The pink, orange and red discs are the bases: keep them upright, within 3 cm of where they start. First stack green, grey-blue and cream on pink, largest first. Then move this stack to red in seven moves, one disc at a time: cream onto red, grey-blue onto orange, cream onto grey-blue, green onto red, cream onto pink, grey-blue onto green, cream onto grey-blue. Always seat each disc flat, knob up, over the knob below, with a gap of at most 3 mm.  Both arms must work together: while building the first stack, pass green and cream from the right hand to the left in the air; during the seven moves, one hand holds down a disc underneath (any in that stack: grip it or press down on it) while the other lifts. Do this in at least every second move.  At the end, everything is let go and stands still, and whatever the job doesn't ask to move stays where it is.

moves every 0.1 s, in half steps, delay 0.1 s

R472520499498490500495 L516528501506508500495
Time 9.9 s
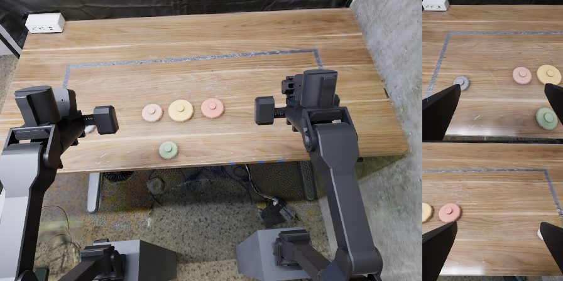C565 R541640347495565576600501507086 L415640338494564577600500508086

R442540495496478500495 L530556502512518501495
R410564493492466498492 L546584502520526501500
R392574492488458497492 L556596503528532499500
R384580490486454493492 L548584503522526499500
R384580490486452493495 L532560502514518499500
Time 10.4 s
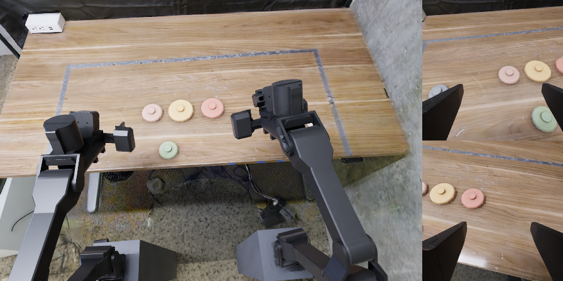C565 R523653346478570568595501530068 L425657339509552585600499490081

R384580490486452491492 L514524501506508500500
R386582488486450491492 L504508498
R384578488487450489492
R386580490487448487492
R384578490491448487492
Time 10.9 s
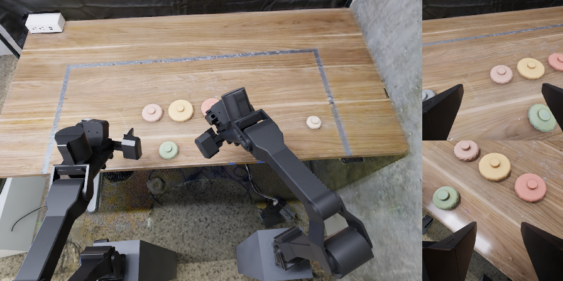C565 R491676343458581542571500570051 L428662339514549586599500484081

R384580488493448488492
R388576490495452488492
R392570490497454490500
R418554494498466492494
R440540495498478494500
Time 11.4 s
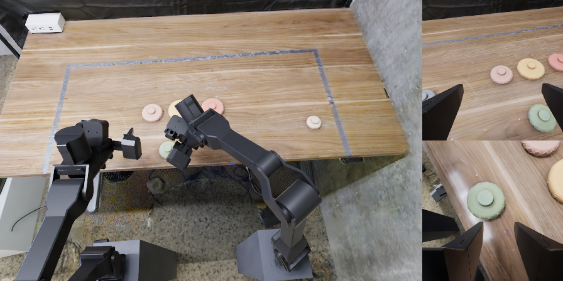C565 R465694340454586519537499593037 L428662339514548586599500485081

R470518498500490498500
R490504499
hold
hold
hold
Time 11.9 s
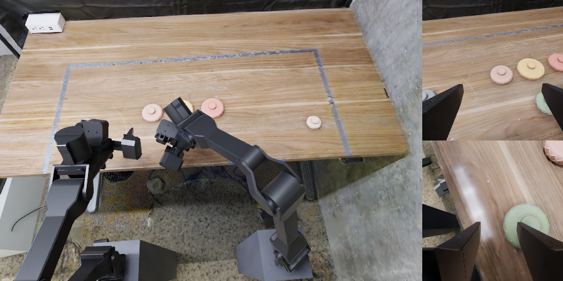C565 R461697340454587517534500594037 L428662339514548586599500485081

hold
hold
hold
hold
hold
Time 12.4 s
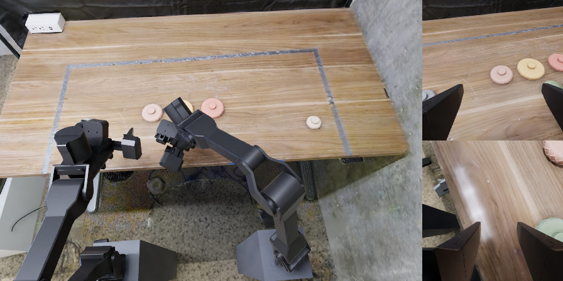C565 R461697340454587517534500594037 L428662339514548586599500485081

R525502523498508500500
R550502547498516500500
R567502562500522500500
R569504562500522498500
R557502553500518500500
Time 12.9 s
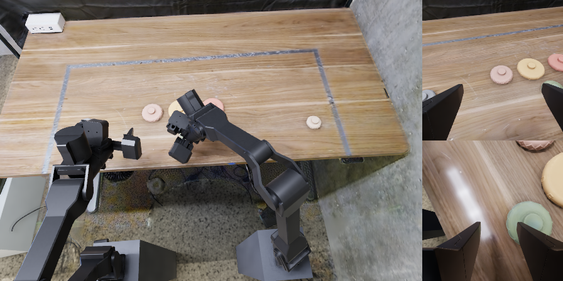C565 R471697348456587521544500590037 L428662339514548586599500485081

R544502540500514500500
R521502519500506500500
R506500508
hold
hold
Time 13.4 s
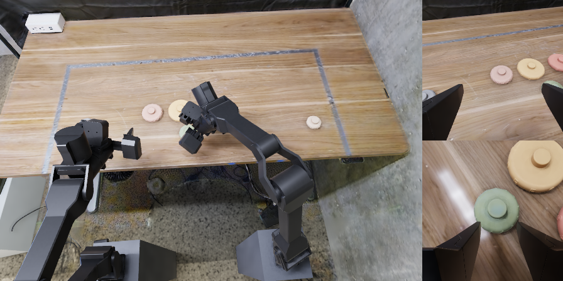C565 R478697355458587525551500586037 L428662339514548586599500485081

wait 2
R486516507500498500500
R473532515
R471534517500496500500
R477526515
R483518511500498498495
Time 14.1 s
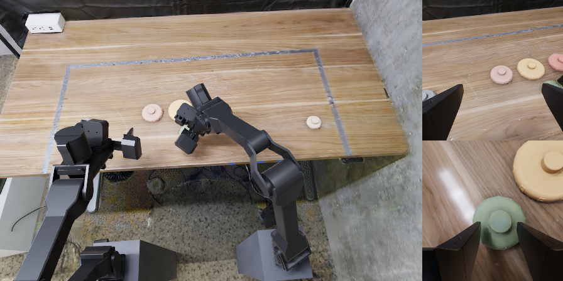C565 R474703357457587524549500587037 L428662339514548586599500485081

R488514507500498500495
R492504504500498500492
R500502500500500500492
R502500500500500500495
R502502500500500500492
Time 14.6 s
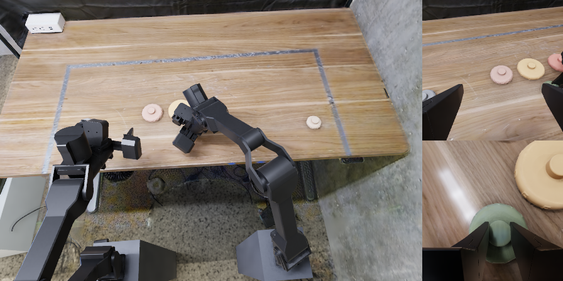C565 R472705359457587523548500588021 L428662339514548586599500485081

R500500500500500500492
R500502500500500500492
R500484500500500500492 L524520509504508498500
R500468498500500500495 L545538516508518498500
R492428498500486500495 L571562524516530497500
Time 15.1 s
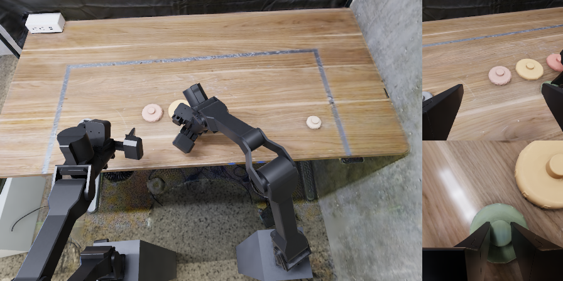C565 R472704358457588523548500588018 L430664340517547587598500481081

R486396497502470500506 L587574529520538493500
R466398494502458500500 L591580529520538493500
R450422489502454500500 L587574527520536493500
R445476487500460500500 L565558519514526493500
R447512487500468500500 L547542514508518494500
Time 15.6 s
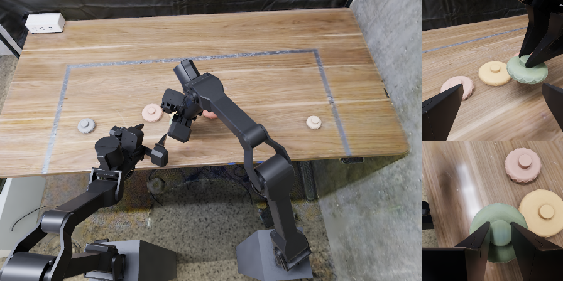C565 R462683356452587508517500599018 L452684347547530583587500451081

R468520494500484500500 L524520507502508498500
R490506499 L508506502
hold
hold
hold
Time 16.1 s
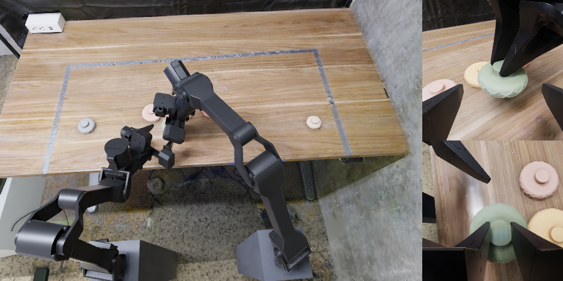C565 R459687356452587505510501599018 L455686348550529582585500448081

hold
L513506517502504500500
L528516532502506498500
L530514536502506498500
L522510533
L513506527500502500496
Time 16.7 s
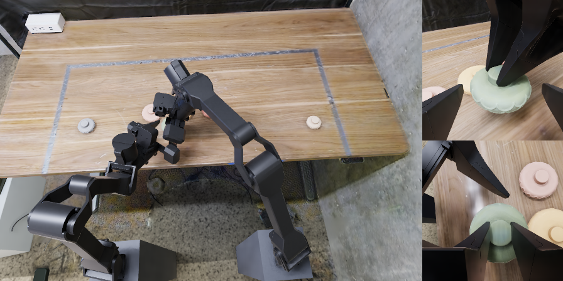C565 R459687356452587505510500599018 L460689353553527580584500445081

L509506518
L506504508500502500492
L502502502500500500492
L500500498500500500495
L500500500500500500492
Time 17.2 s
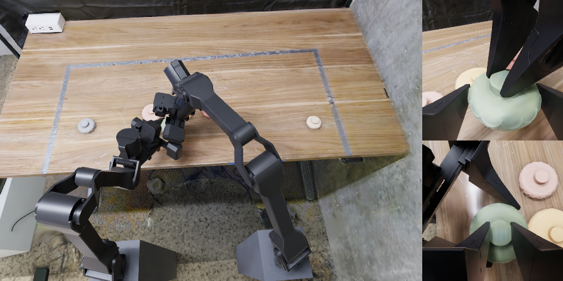C565 R459686356451587505510500599018 L461690357553527580583500445066

L500500500500500500492
L502500498500500500492
R500502500500500500519 L500500500500500500492
R502500500500500500519 L500500500500500500495
R500500500500500500511 L500500500500500500495
